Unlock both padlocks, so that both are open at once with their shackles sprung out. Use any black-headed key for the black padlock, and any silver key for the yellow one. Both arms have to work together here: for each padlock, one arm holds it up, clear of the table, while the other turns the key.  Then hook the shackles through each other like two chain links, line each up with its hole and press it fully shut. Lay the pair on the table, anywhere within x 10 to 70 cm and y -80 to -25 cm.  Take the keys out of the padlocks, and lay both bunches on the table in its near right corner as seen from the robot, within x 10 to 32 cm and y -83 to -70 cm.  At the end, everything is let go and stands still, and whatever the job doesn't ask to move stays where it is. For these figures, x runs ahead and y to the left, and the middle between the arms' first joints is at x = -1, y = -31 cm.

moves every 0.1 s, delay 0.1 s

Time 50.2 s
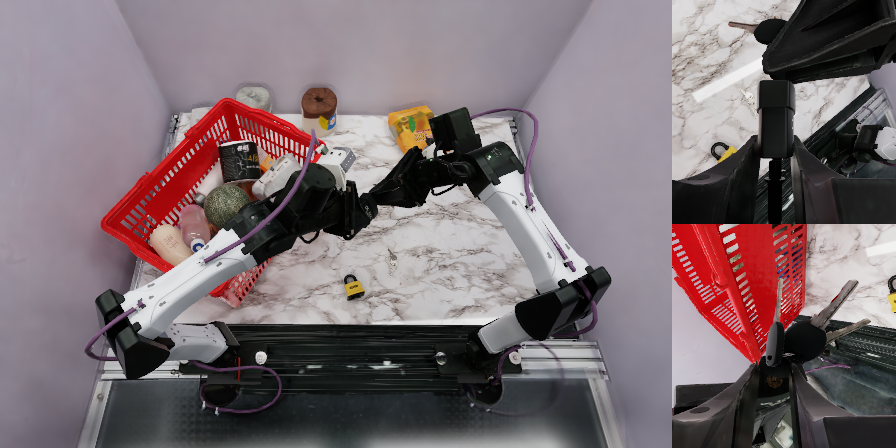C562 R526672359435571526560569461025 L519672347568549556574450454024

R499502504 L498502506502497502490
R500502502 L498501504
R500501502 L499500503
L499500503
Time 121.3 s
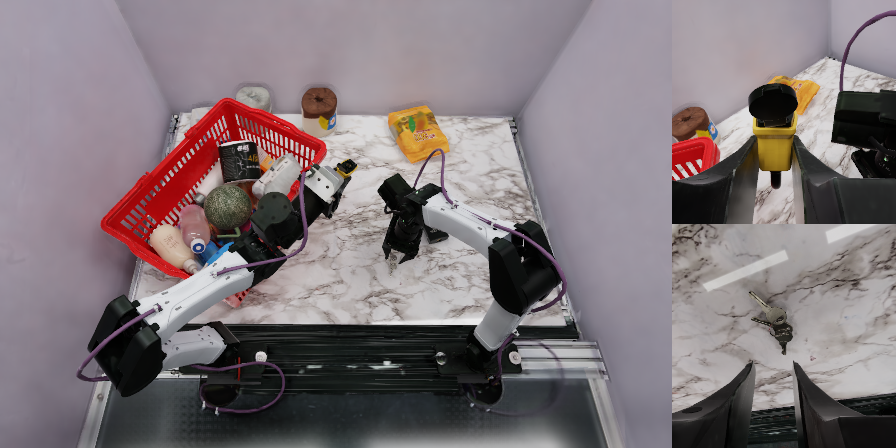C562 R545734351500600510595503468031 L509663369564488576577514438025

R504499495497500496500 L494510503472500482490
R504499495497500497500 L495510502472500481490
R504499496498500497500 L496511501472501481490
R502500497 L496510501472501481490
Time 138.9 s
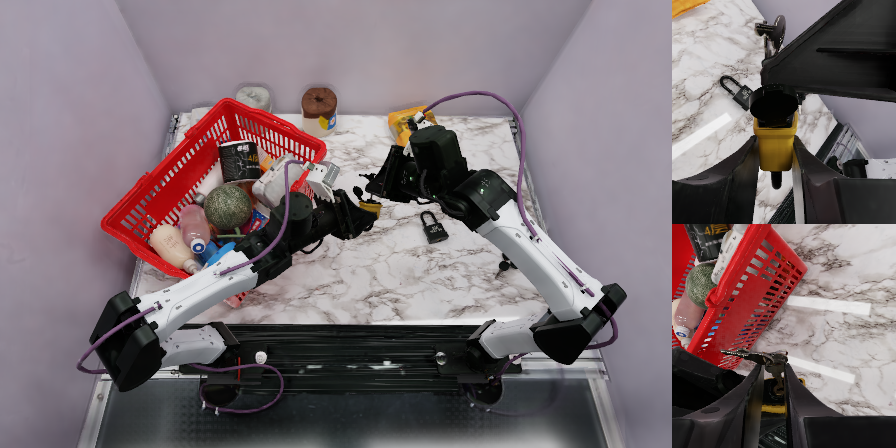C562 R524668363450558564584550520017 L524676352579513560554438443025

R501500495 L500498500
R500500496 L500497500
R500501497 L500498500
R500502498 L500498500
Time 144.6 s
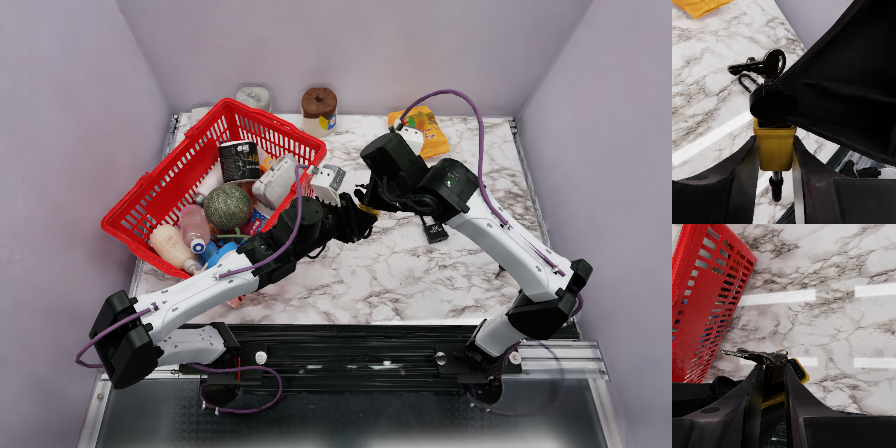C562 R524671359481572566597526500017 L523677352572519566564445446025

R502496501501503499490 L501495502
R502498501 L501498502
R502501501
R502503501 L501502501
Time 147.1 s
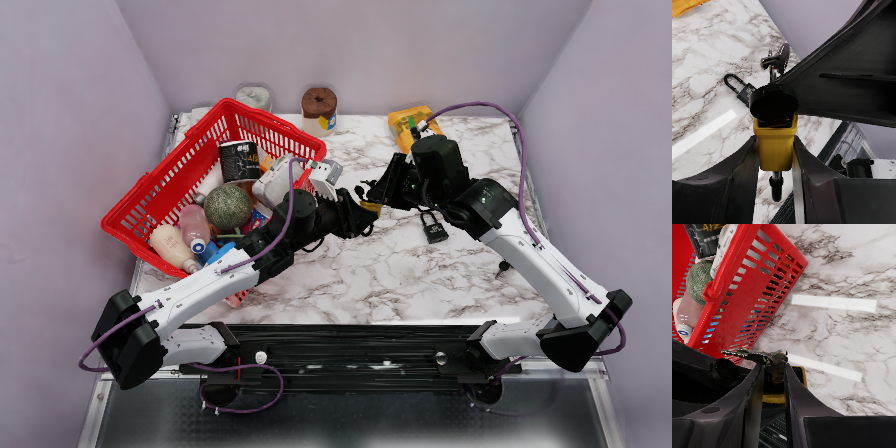C562 R524670361449558564583552518017 L524676353578516560556440443025

R496477509509501504490 L500523487494505503490
R496475510509503503490 L500524487493504504490
R497475511509505502490 L500525487493504504490
R498476512508506501490 L500526487493504505490
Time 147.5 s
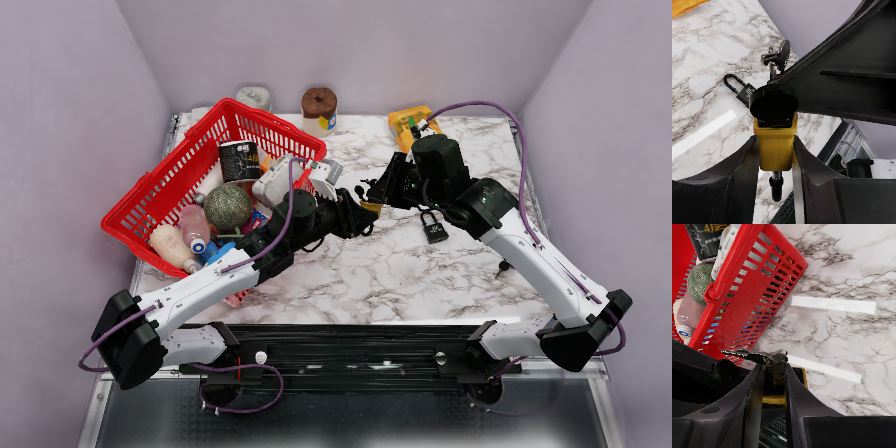C562 R524669361451558565584552518017 L524676353578516560556440443025

R498478510507504502490 L500526487493504505490
R497478509507503503490 L500526487493504505490
R497479509507502504490 L500526487493504505490
R496480508507501505490 L499525487493504505490
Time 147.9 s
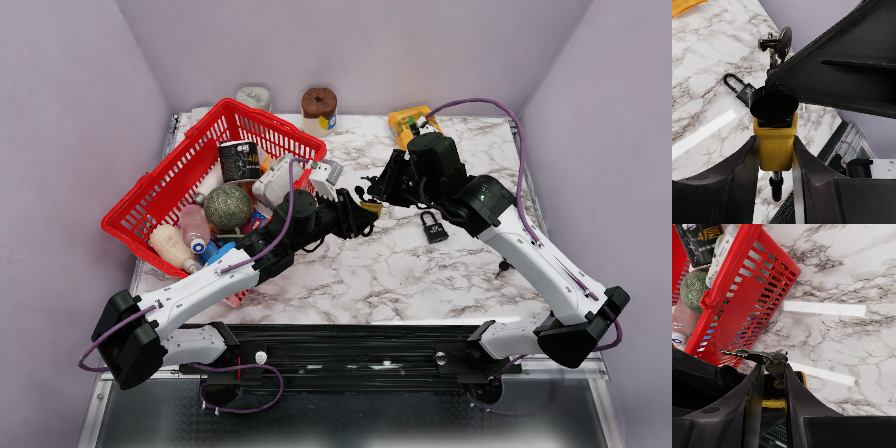C562 R525668362455558568586548516017 L524677353578516560556440443025

R495481507506500505490 L499524489494503505490
R496483505505500505490 L497521492495502504490
R497487503504500503490 L495512499497499502490
R499494501 L495504503499497501490
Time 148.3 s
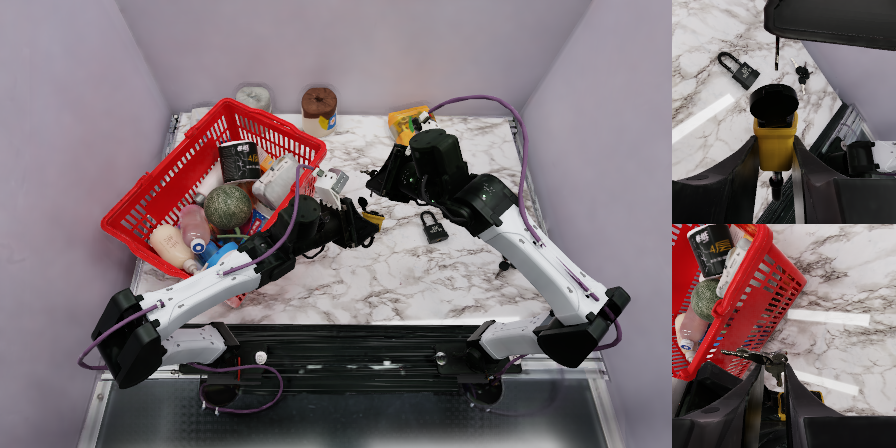C562 R524664364453553570584551518017 L525684348581524554556440443025

L496497504
L497494504501497499490
R502501499 L497494505501498499490
R502501499 L498494503
R502501499 L499494502
R502501499 L499494502
R502501499 L499495502
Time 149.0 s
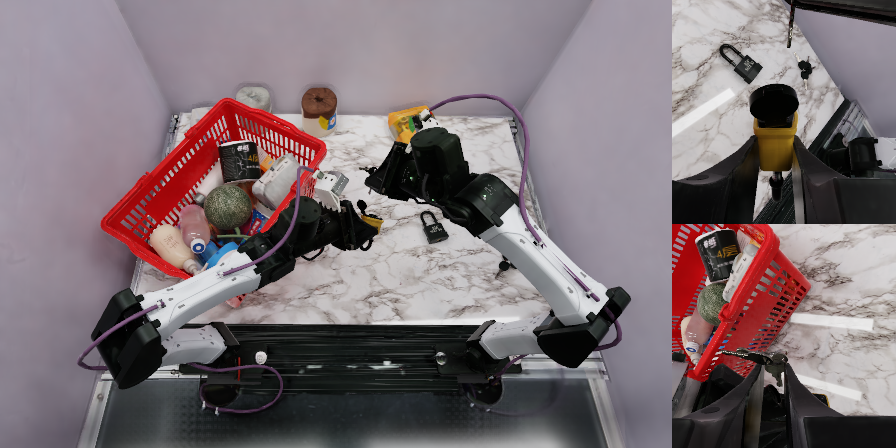C562 R523663364453552571584551518017 L525684348580524554556439444025

L499496502
L500497502
L500497502
L500497502
L501497501
L501497501
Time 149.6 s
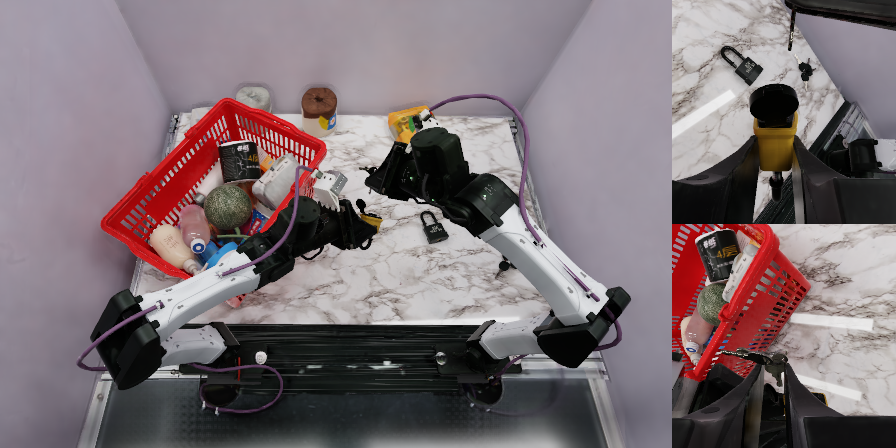C562 R523663364453552571584551518017 L524684348580524555556439444025

L501497500
L501497500
L501497500
L501497500
R497500500498498504490 L501497500
R494499501497495509490 L501498500
R490498501495493513490
R487497502494492516490
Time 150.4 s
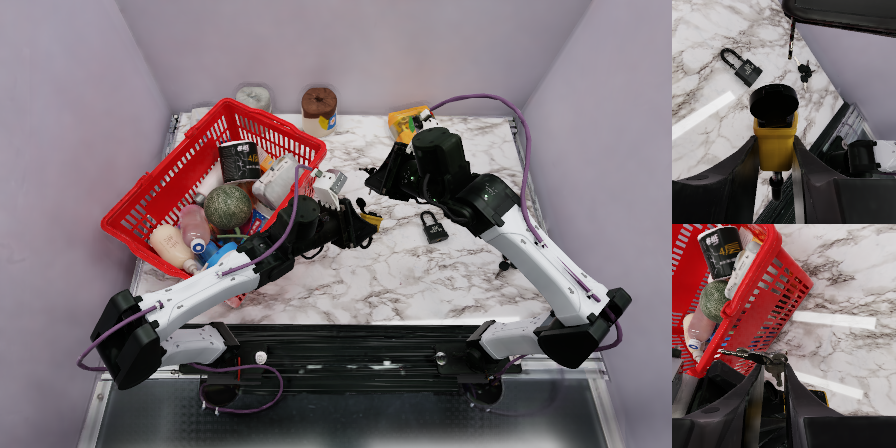C562 R523663364450552569582554519017 L525683349580523555556439444025

R483495502494491518490
R480494501494490519490
R478494498495489519490
R476493495497490519490
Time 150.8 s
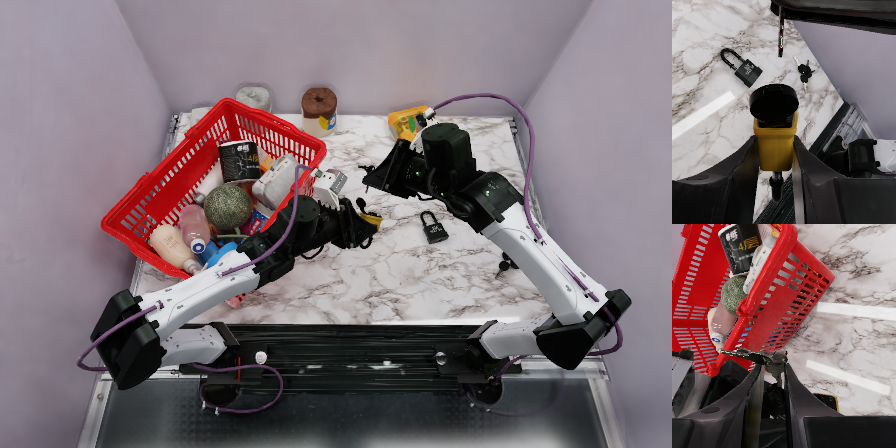C562 R521663365441549564574564519017 L525683349580523555556439444025

R478495491498491515490
R482495490500493512490
R486493490501495510490
R490492493502496508490
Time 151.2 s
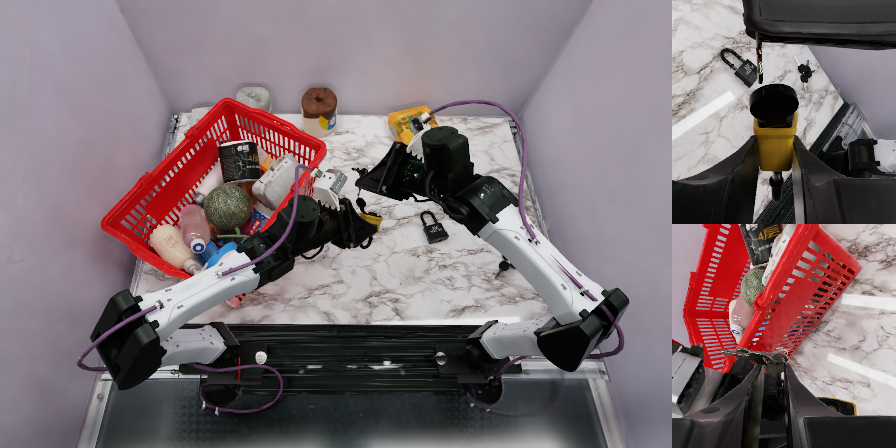C562 R518664364432544559565573521017 L525683349580523555556439444025

R490495492501497506490
R490498492501497505490
R490502491500497504490
R492503492500498503490
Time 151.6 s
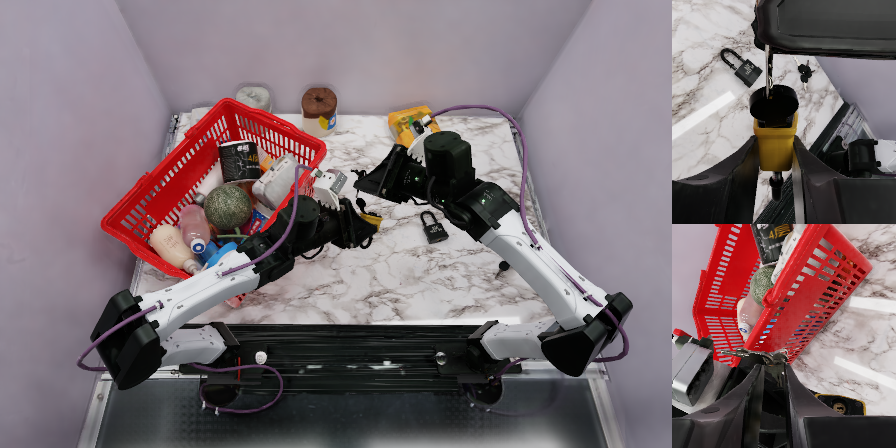C562 R516664361430542558563574522017 L525683349580523555556439444025

R493500495500498503490
R494499498500498503490
R495498500500499503490
R495498500500499503490
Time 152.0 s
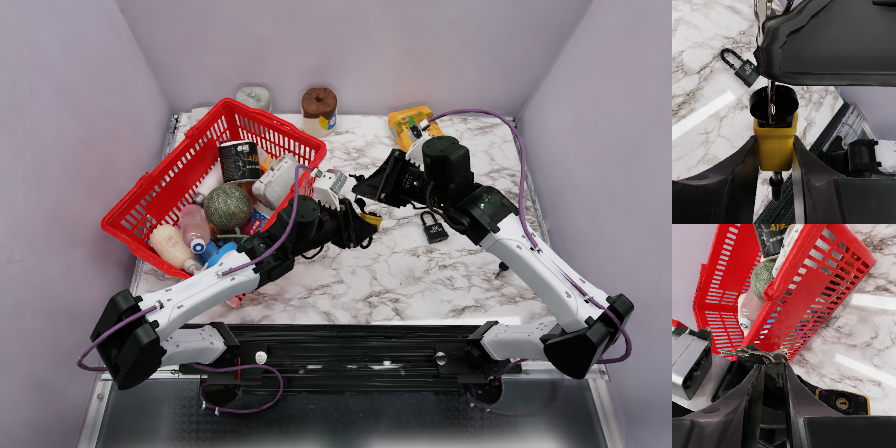C562 R516664360430542558563575523017 L525683349580523555556439444025

R495499500
R495499500
R495499500
R496499499
R497499499
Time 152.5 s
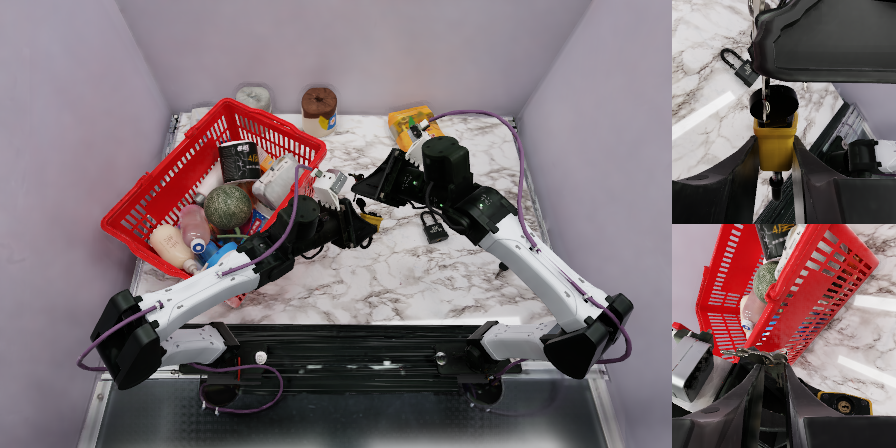C562 R515664361429540558561576523017 L525683349580523555556439444025

R498501499
R499502499
R499502499
hold
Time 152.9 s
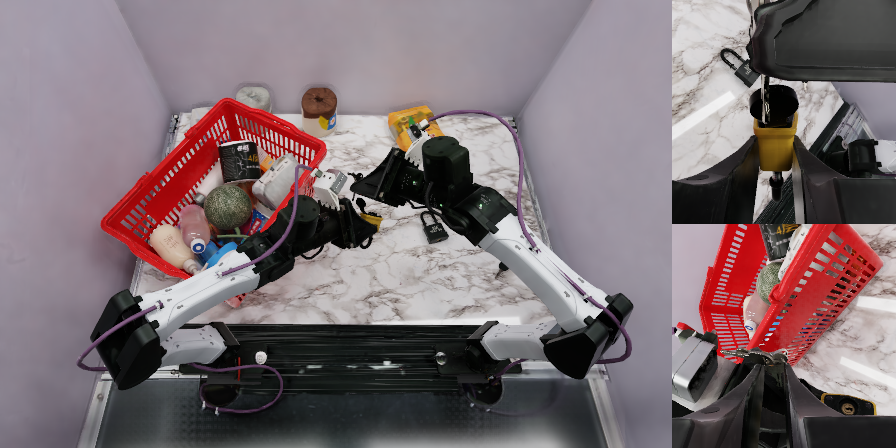C562 R515663360429539558561576523017 L525683349580523555556439444025

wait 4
R506504503
R512507506
R518510509500502494490
R522509511500505490490
R518504507501504491490
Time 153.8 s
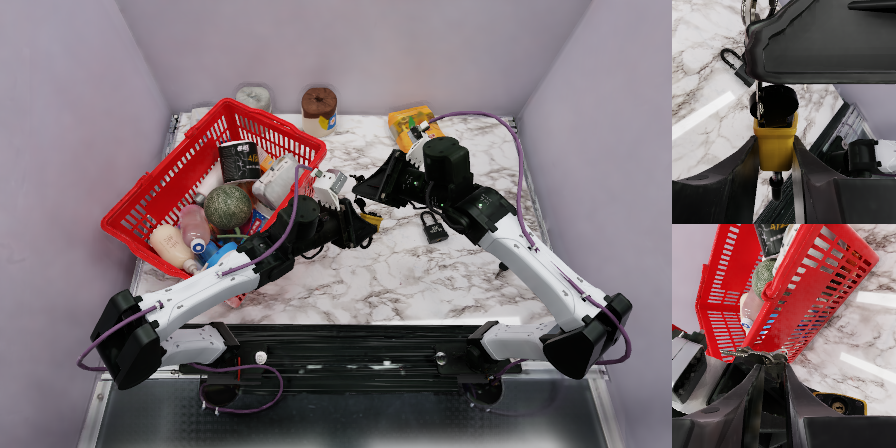C562 R517666361429542557562576521017 L525683349580523555556439444025

R518505506501504489490
R519505508501506488490
R521507508500506487490
R517506507500505489490
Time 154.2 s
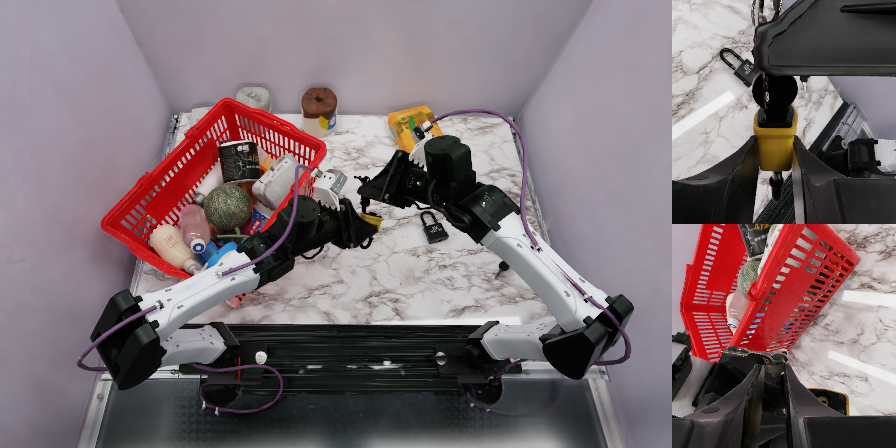C562 R519668361433546558567572520017 L525683348580523555556439444025

R516507507500505490490
R516507506500505490490
R517508507500505489490
R519510507500506488490
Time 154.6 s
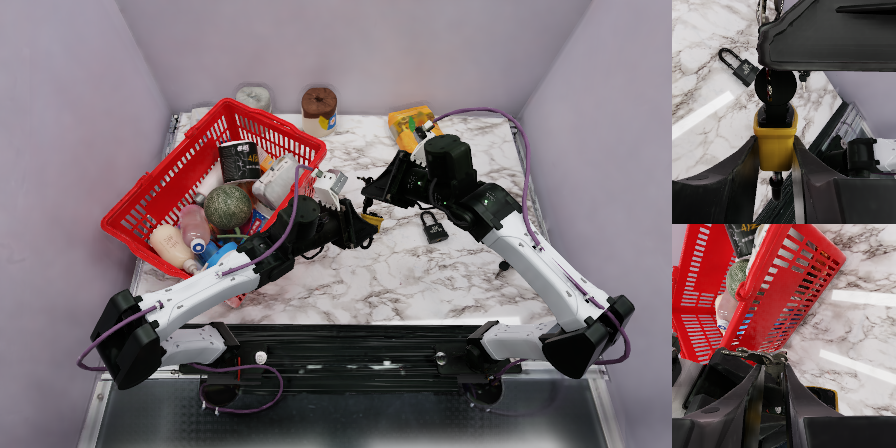C562 R521668361436550559570569518017 L525683348581523554555439443025

R520511508500507487490
R519511508500506487490 L499501502
R519511508500506488490 L499501502
R518510508501506489490 L499501502
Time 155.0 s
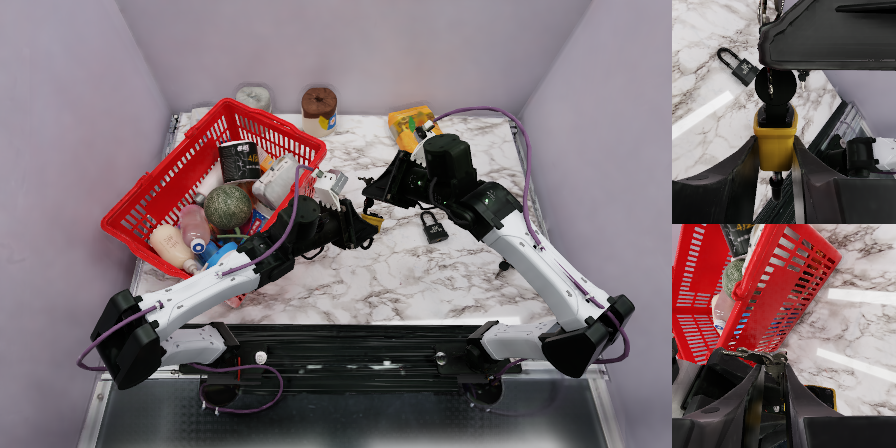C562 R522669361439552560573566517017 L525683348581523554556439443025

R515509507500505491490
R512505507501504493490
R510504506501503494490
R508502505501502495490
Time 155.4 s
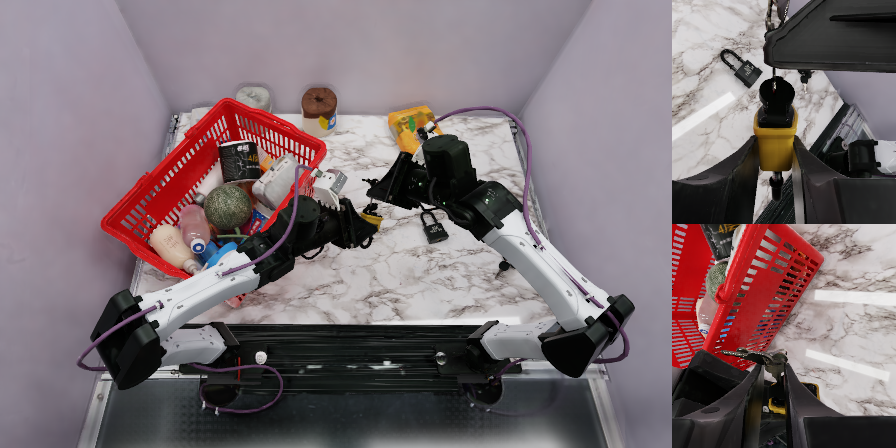C562 R525671362444555561577562515017 L525683349580523555556439444025

R505500504
R502499503
R500498501
R499498501
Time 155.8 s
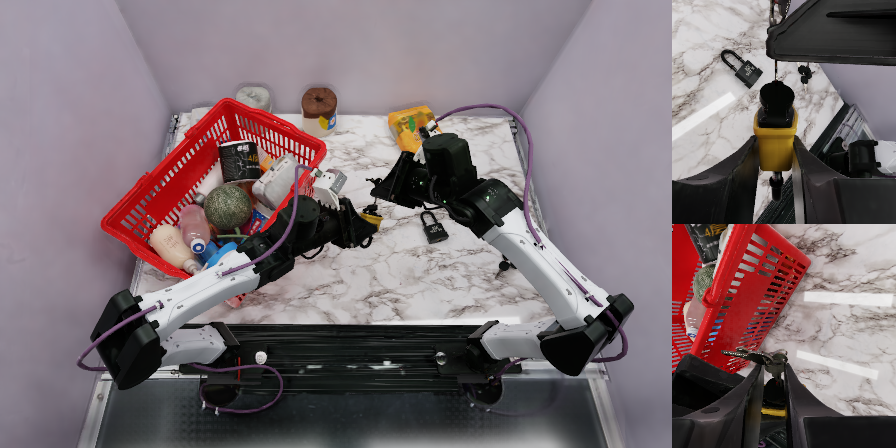C562 R527672363447557562580559514017 L525683349580523555556439444025

R498498500
R498498500
R498498500
R498498500
R498498500
R498498500
R498498500
R498498500
R498498500
R499499500
R499499500
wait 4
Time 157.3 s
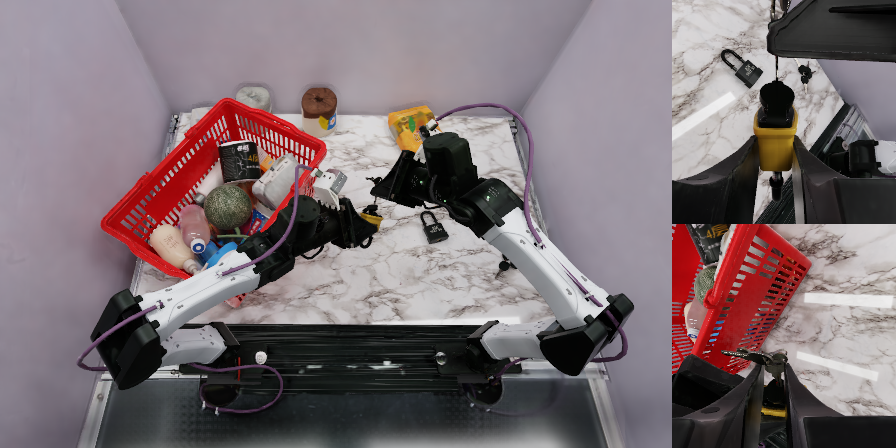C562 R527671364446557563579559515017 L525683349580523555556439444025

hold
R500504496
R500507493
R500508493
R501510491
R500508488
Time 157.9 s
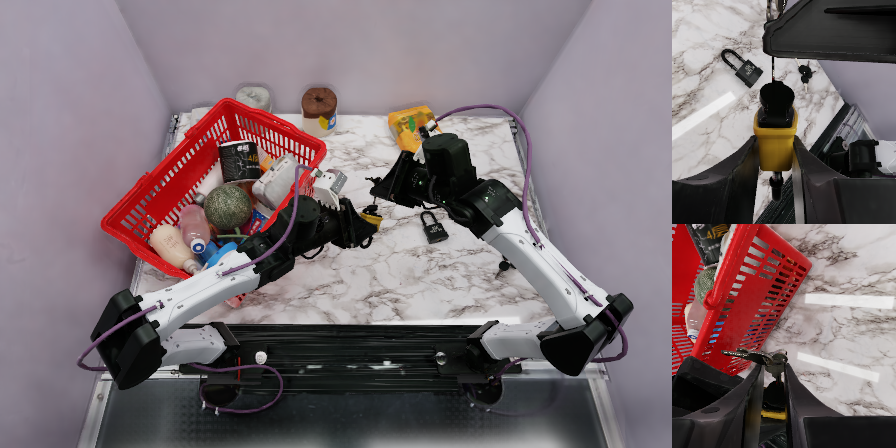C562 R526672364446557563579559515017 L525683349580523555556439444025

R501505488
R501506488
R502507489
R502508491
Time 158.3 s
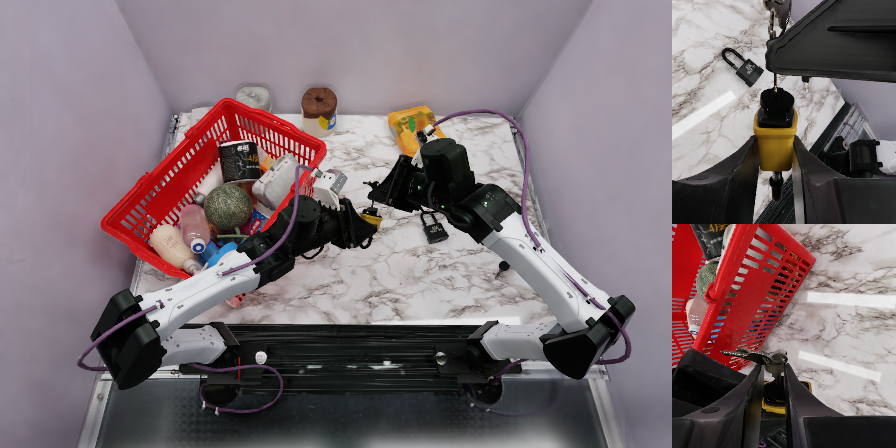C562 R525673361445556562578560516017 L525683349580524555557439444025

R503508492
R504507494
R505507495
R505506495
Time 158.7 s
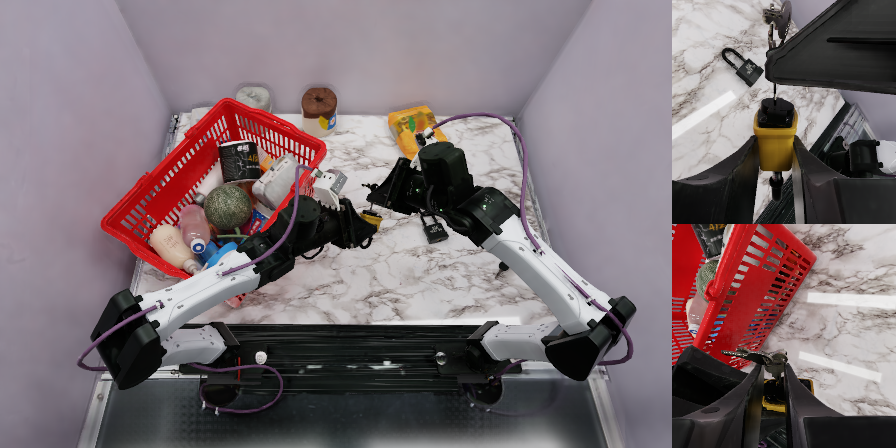C562 R525673361445555563578560516017 L525683349580524555557439444025

R504506495
R504505495
R502505496
R501505496
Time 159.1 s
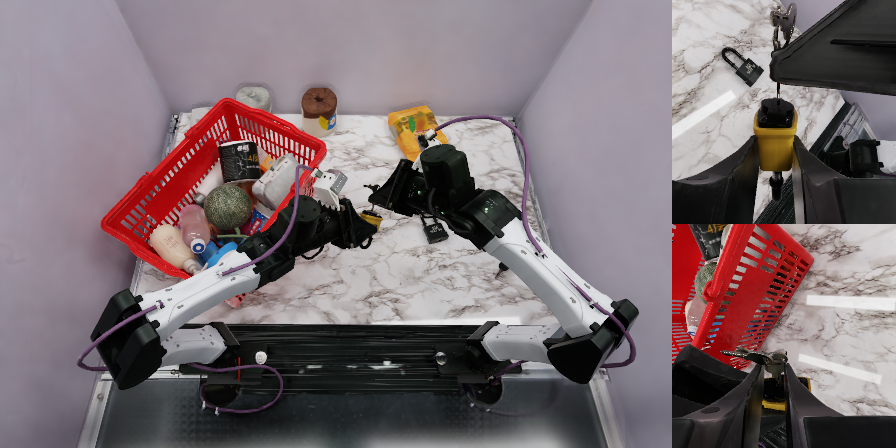C562 R526673360446555564579560515017 L525683349580524555557439444025

R500506497
R500505497
R500504497 L500497500
R500503498 L500497501
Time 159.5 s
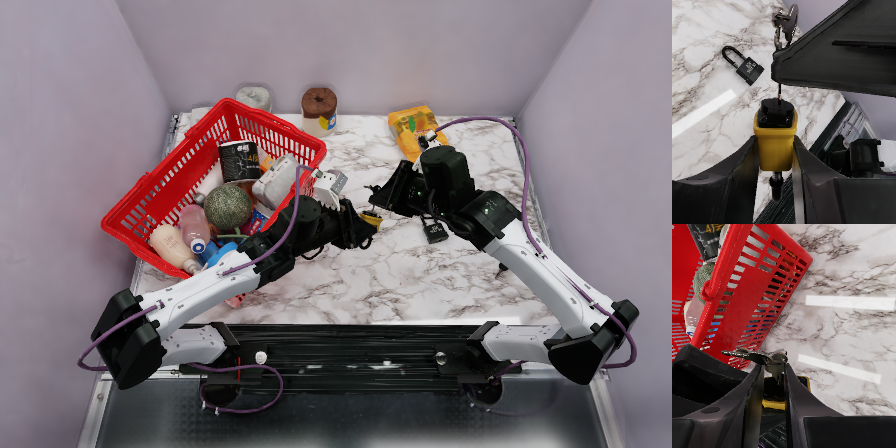C562 R526674360447555564579559514017 L525684348580524555557439444025

R500503498 L500497501
R500503498 L500497501
R500503498 L500497501
R501503498 L500497501
R501503499 L500497500
R501503499 L500497500
R501503499 L500497501
R501503499 L500497500
R500503499 L500497500
R500502499 L500497500
R500502499 L500497500
R500502499 L500497501
R500502499 L500497501
R504494511 L500497500
R507487522 L500497501
R520491524497501497490 L500498501
R531496524498502496490
R533495519500502496490 L499502500
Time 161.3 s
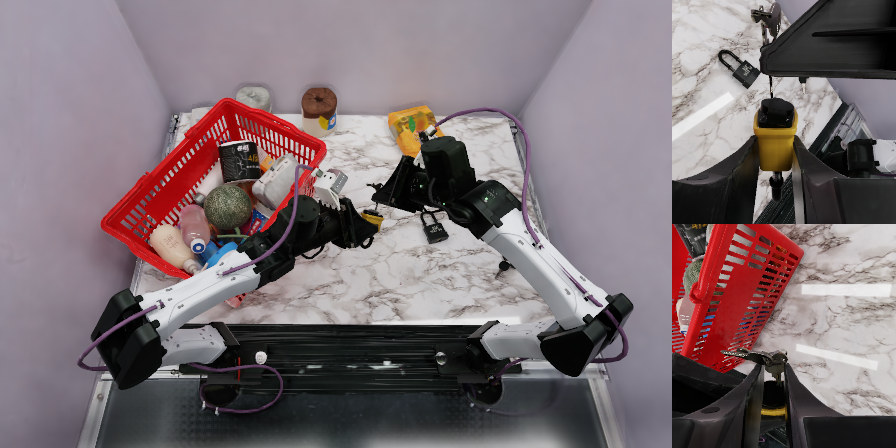C562 R531677363450564559582557508017 L525682349581521555555439443025

R535496514502502495490 L497498497503501499490
R535498511503502495490 L497490495506503497490
R538501510503502494490 L496483493510505495490
R530498510505502496490 L496486493509504496490
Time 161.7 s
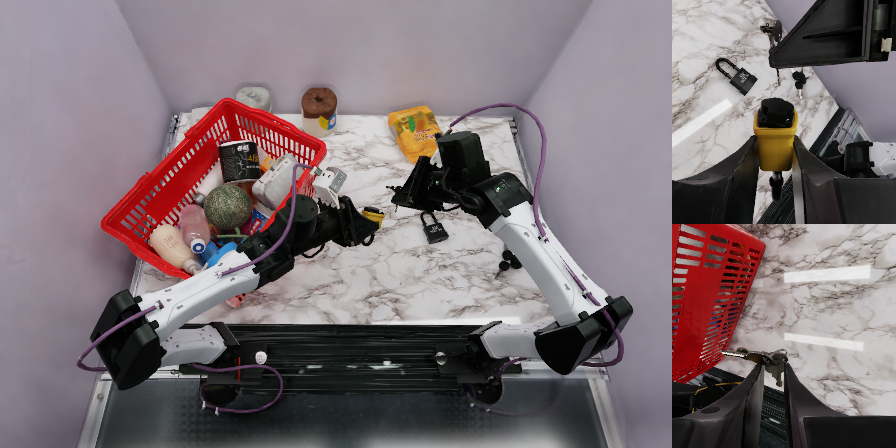C562 R541681364456570556585552502017 L525679349581517556553439441025

R532501506504501495490 L496489491511506496490
R533503504503501494490 L496493489511507497490
R541507505502502493490 L496495488512508497490
R533503506504502495490 L497502489509507499490
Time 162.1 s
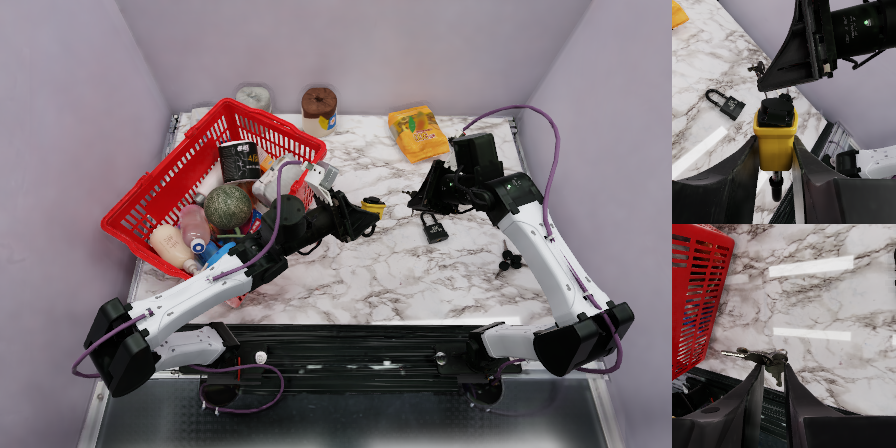C562 R552686363463577552589545496017 L524668348584501555546444431025

R533505504503501494490 L497501488509508499490
R533505502503500494490 L497500487510508499490
R540507502502501493490 L496499487512508499490
R533504504503501494490 L497503488509507500490
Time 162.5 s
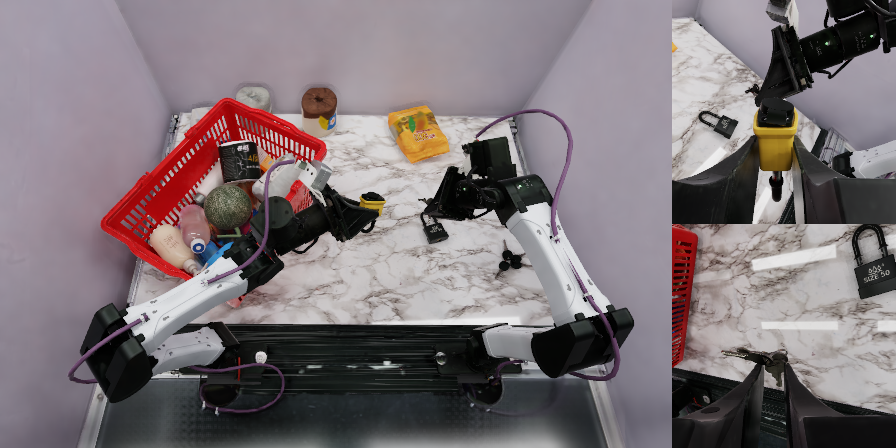C562 R563692361469582548591540491017 L523661347586490550539450423025

R533505502503501494490 L497502487510507499490
R534506501502500494490 L496502487511507499490
R542511499501501493490 L496501487512508499490
R534506502502501494490 L497504489509506500490
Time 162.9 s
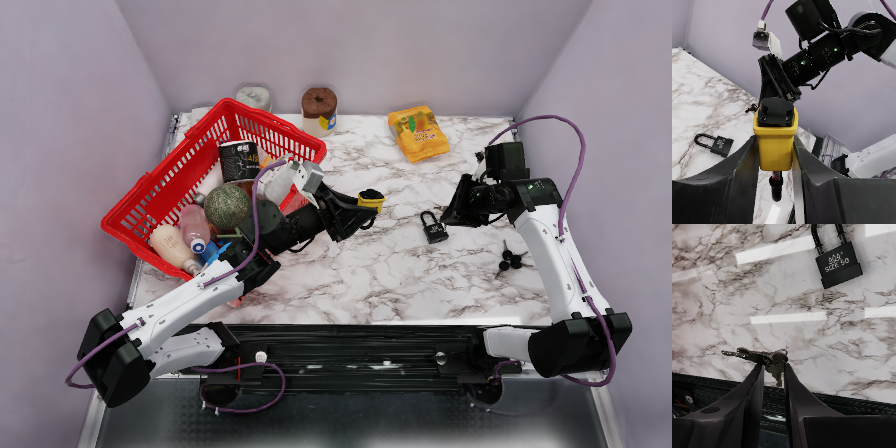C562 R571696359474586545593535487017 L522655344587480545533457416025

R533507500501500493490 L497503489510506500490
R534507498501499493490 L497503487511506500490
R541512497499500492490 L495502487512507499490
R535510499500501493490 L497507490509506500490
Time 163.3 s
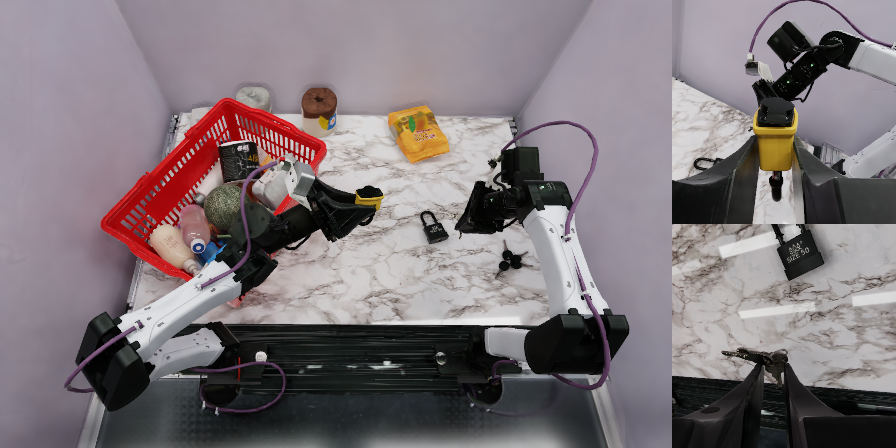C562 R581700356480589540594529483017 L520648342587469538527467410025

R534510497500500493490 L497506489509506500490
R536513496499500493490 L497506489510506501490
R544516493497501492490 L496505488511506500490
R537512497498500493490 L497510491508504501490
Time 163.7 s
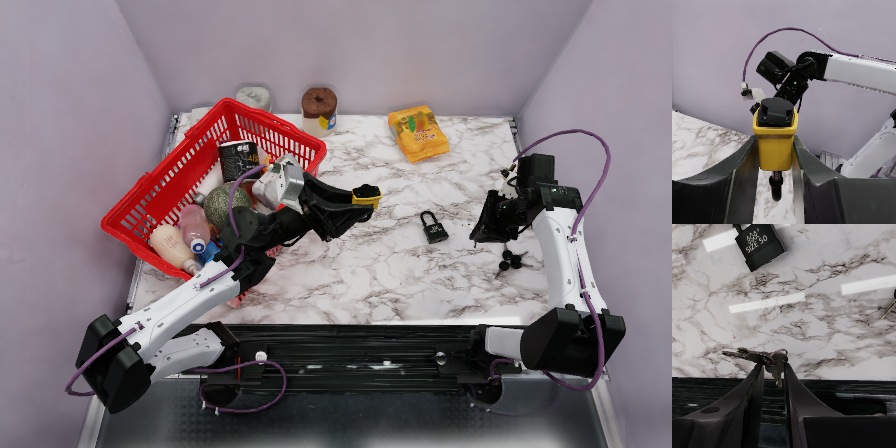C562 R590705352484592535595524479017 L518642339587459528520478405025

R536513496498499492490 L498509490509504501490
R538516494496499492490 L498509490509504501490
R545520489495501491490 L497507491511505501490
R538516493496500492490 L498512495507504502490
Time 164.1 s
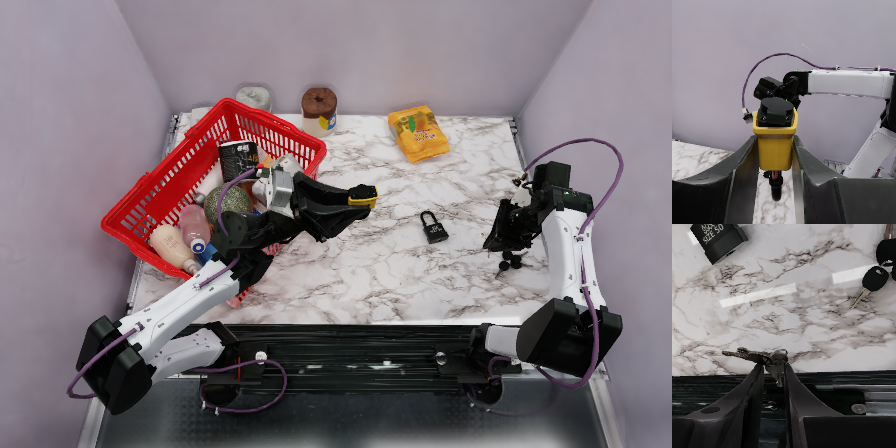C562 R601710347488595528595519476017 L516635334585450517515493401025

R538516491496500492490 L501517498504503503490
R539516490495499492490 L505522501499502505490
R546520486493501491490 L507525504497501506490
R538516490495500492490 L508528508495500507490
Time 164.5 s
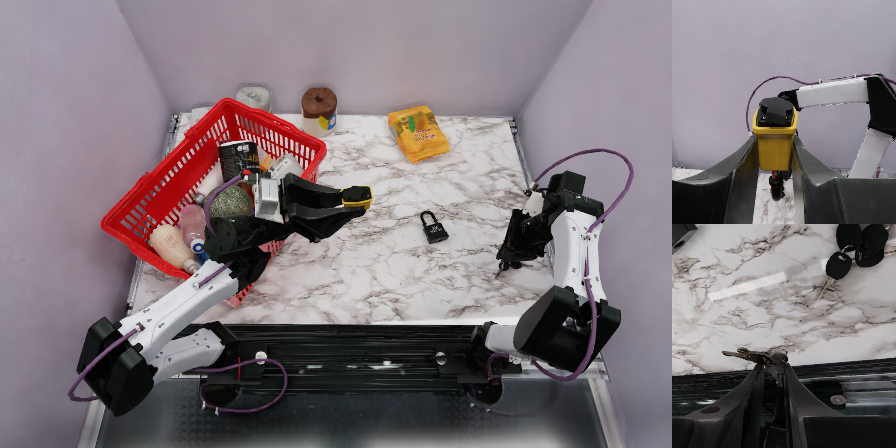C562 R610715342492597521595514473017 L514631331583445509513502401025

R538517488494499492490 L508529509494500507490
R540517487495499492490 L508530510493500507490
R546520483493500492490 L509531511492499508490
R539516488495500492490 L509532512491499508490
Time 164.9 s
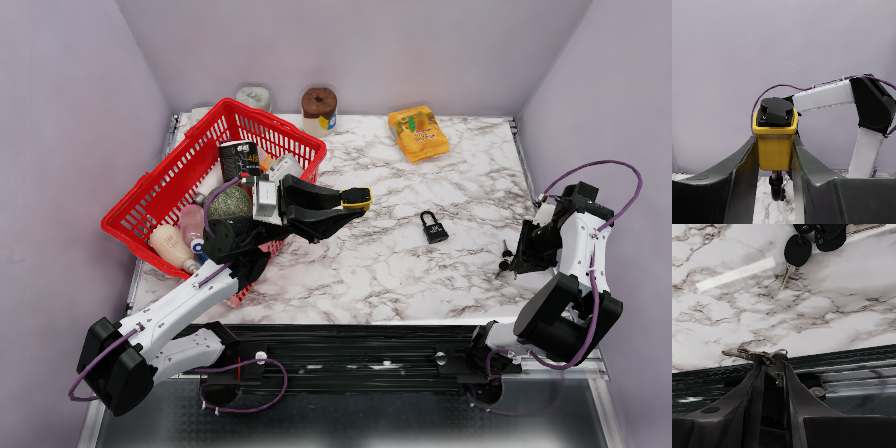C562 R617719337494599514595510471017 L513630330583444507512505401025

R535522492496499492490 L509532513491499508490
R533528494498498492490 L509531512491499508490
R530527496499499493490 L508526511492499507490
R527529500500500493490 L506517509494500505490
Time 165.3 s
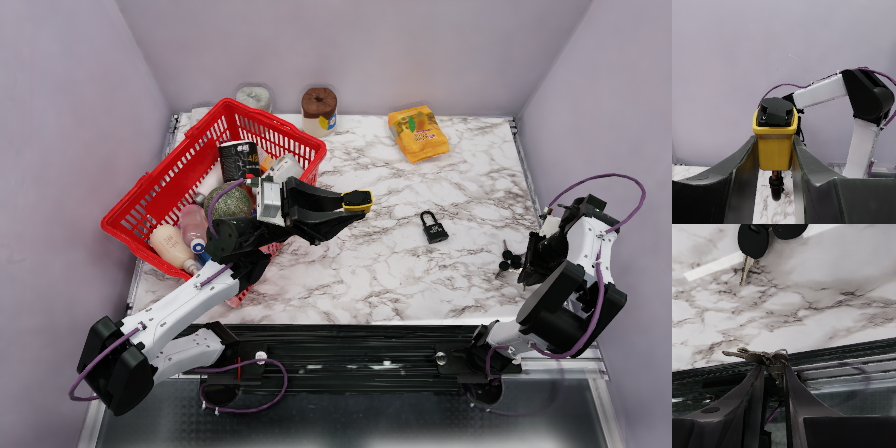C562 R623727331495600505595506469017 L515636332585449510512500401025

R522527506502499492490 L503508505497500502490
R519527508503499492490 L501501501
R518519508503499493490 L499498499
R518516509504500493490 L499497498
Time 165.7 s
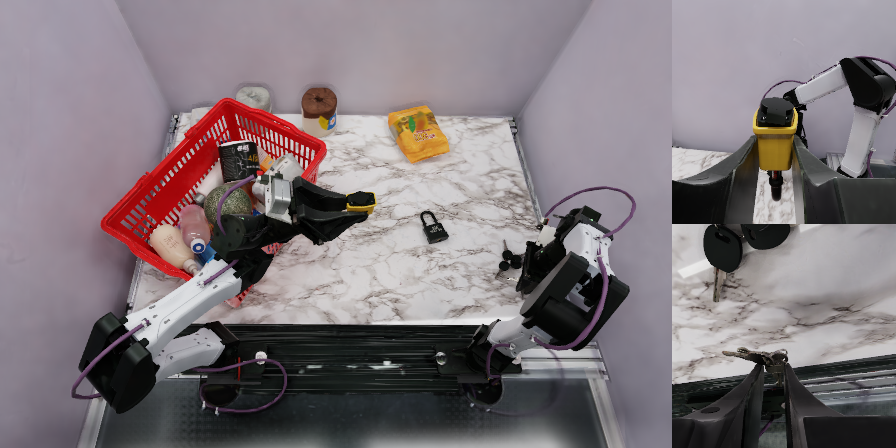C562 R624735330496600504595505470017 L516639334587452512513497401025

R518514510504500493490 L499497498
R516515508503500494490 L499496498
R515514506502500495490 L499497498
R515512506503500494490 L499497498
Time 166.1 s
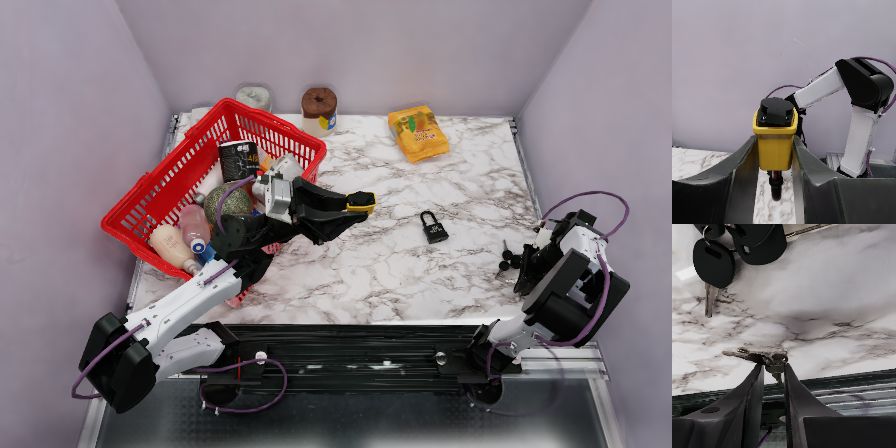C562 R625739331497600505595505470017 L516639334587452512513497401025

R515511506503500494490 L499497498
R515511506503500494490 L499497498
R515511507502500495490 L499498499
R515508507502500495490
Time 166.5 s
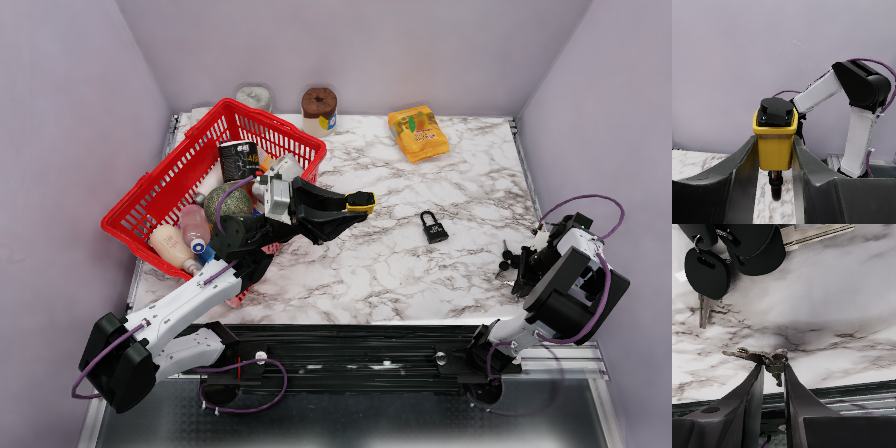C562 R625741331497600505595504470017 L516639334586451512513498401025

R515506506502500495490
R514503505502500495490
R514502504502500495490
R513502504502500495490
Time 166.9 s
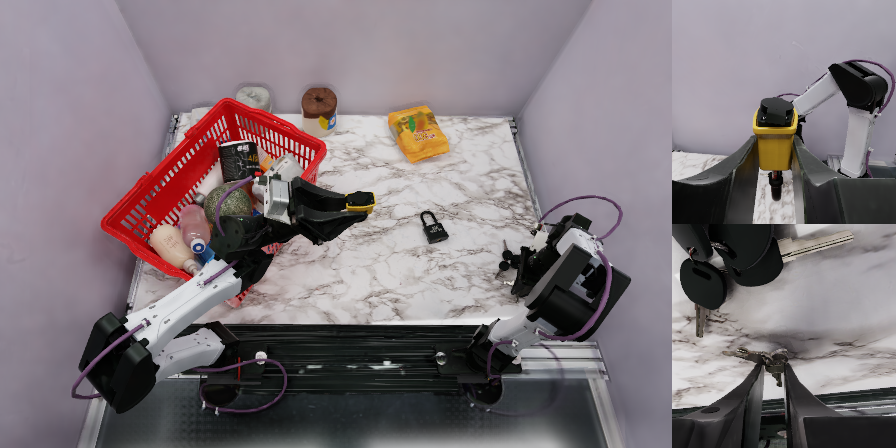C562 R626743331497600505595504470017 L516638333586451512513499401025

R513502504502500495490
R512502503502500496490
R509502502501500497490
R505501501
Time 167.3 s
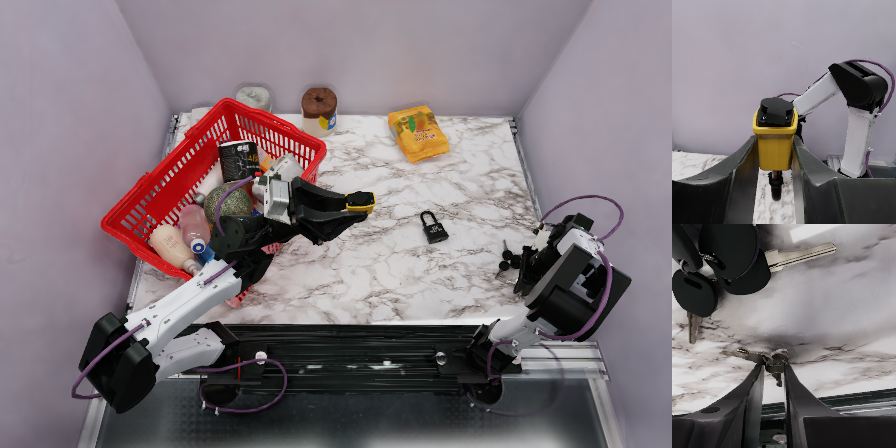C562 R628743332501600507596502470017 L516638333586451512513499401025

hold
hold
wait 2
R499500500500500500520
R499500500500500500520
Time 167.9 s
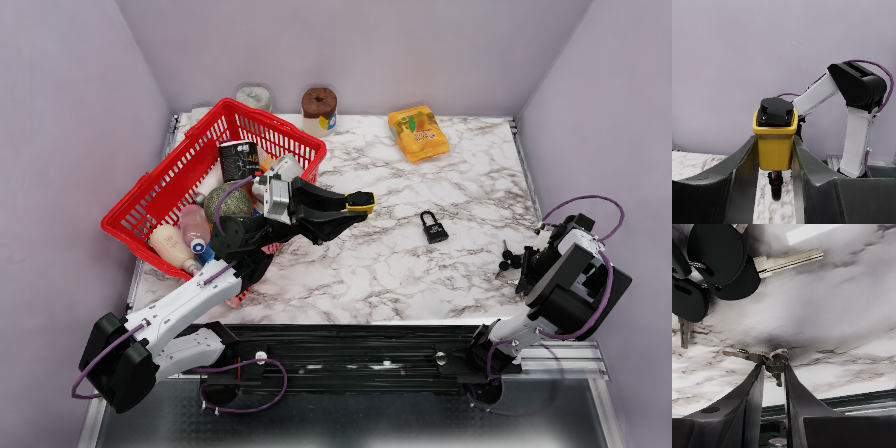C562 R629743332502600507596501471017 L516638333586451512512498401025

R499500500500500500519
hold
hold
hold
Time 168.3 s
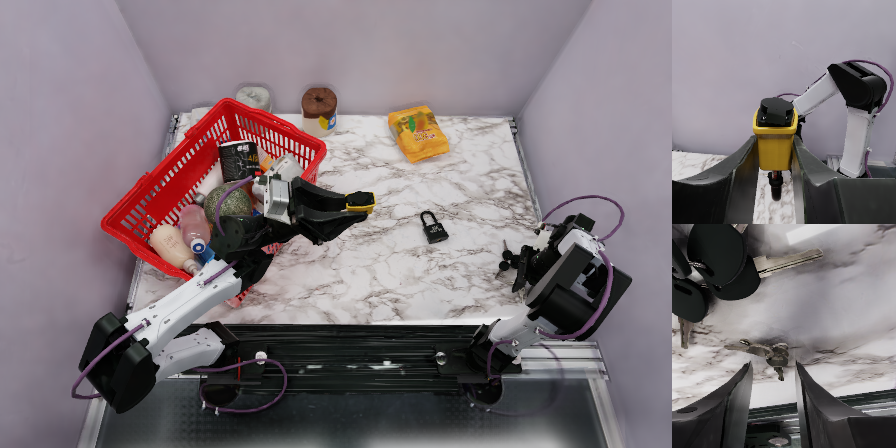C562 R629743332502600507596501471036 L516638333586451512512498401025

hold
R499484500
R499468500
R490459512501497500534
R482452524502492498534
R471464532503489499533
R464477531501489500511
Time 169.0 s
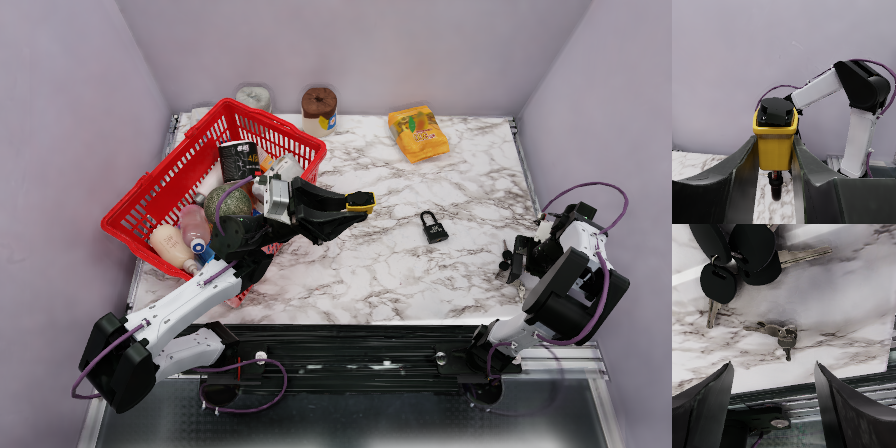C562 R626735337502600508597500477070 L516638333586451512512498401025

R464487528500490501507
R476490520501495500500
R478491523501495500500
R475493525501495500500
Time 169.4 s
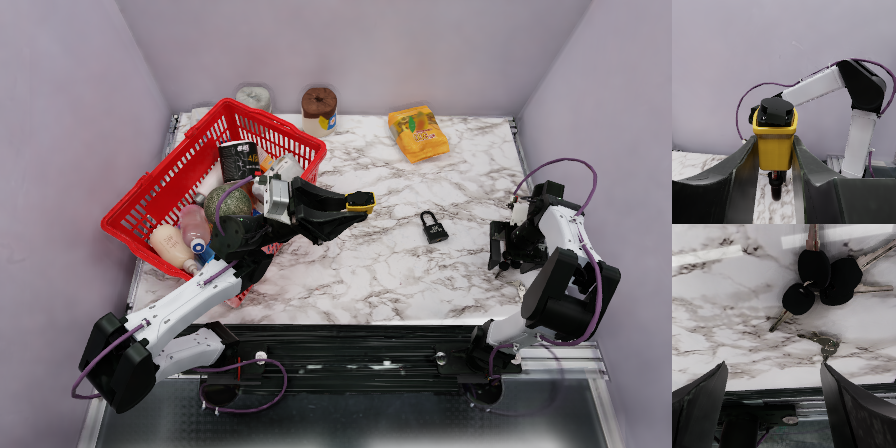C562 R614732345500600508600501492078 L516638333586451512512498401025

R469493532501492500500
R475494526502494500500
R475493525502495500500
R474493525502495500500
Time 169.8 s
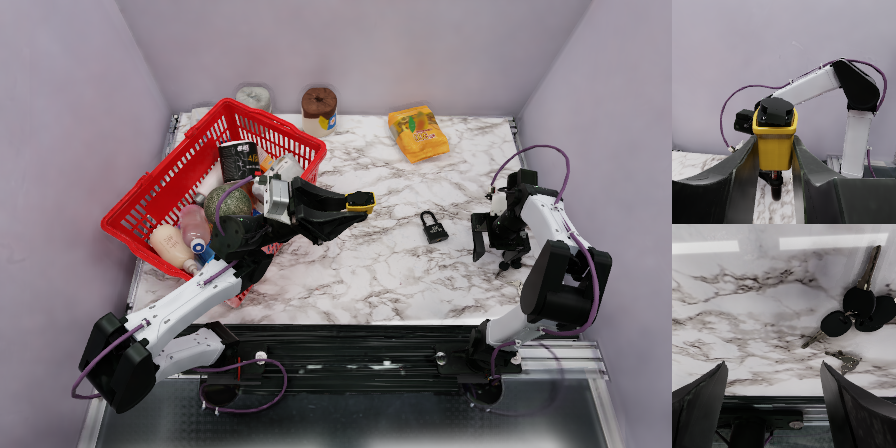C562 R606732351499600508600501503078 L516638333586451512512498401025

R467493531503492500500
R472494526502494500500
R472494523502494500500
R471494524502494500500
